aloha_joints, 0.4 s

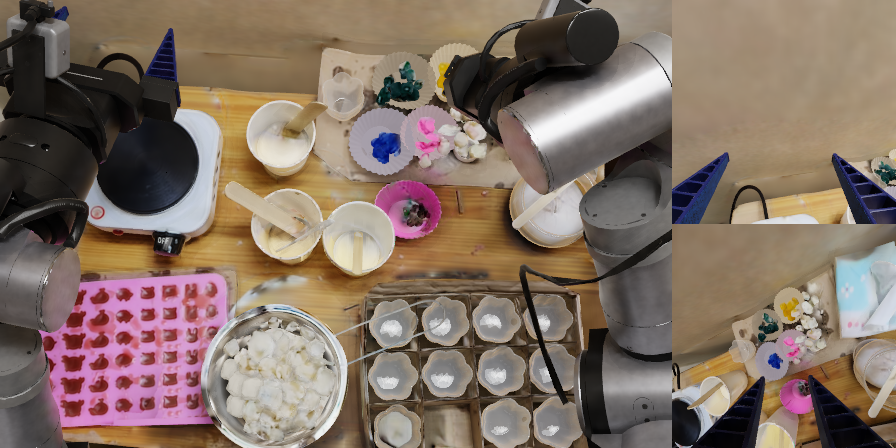R joints -59 -24 7 -96 -34 109 -34, 511 -140 194, 46 12 -88, -34 -89 -30, 45. L joints -23 12 12 -128 17 70 92, 539 219 268, 95 -15 -28, -16 -99 -1, 103. Camera 182 -14 946, 25 2 -97, 6 -100 0
[-0.403, 0.202, 0.206, -2.229, 0.296, 1.216, 1.610, 1.00, -1.033, -0.428, 0.129, -1.672, -0.598, 1.908, -0.586, 0.43]

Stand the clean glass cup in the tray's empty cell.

[-0.403, 0.202, 0.206, -2.229, 0.296, 1.216, 1.610, 1.00, -1.124, -0.390, 0.199, -1.390, -0.690, 1.797, -0.418, 0.33]
